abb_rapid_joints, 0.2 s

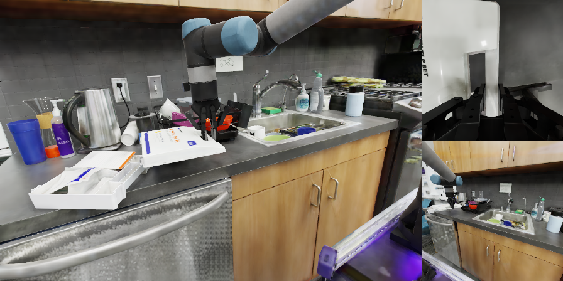R joints -162 -80 103 -111 -93 31, 466 277 95, -1 -5 -100, -22 -97 6, 18. Camera -71 581 280, 82 -47 -31, -51 -86 -6
MoveAbsJ [-162.4,-80.1,102.7,-111.0,-92.5,30.6], vmax, fine, tool0;
g_MoveTo 17.7;

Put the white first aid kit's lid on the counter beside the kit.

MoveAbsJ [-168.9,-83.5,110.1,-115.4,-92.5,23.3], vmax, fine, tool0;
g_MoveTo 0.0;
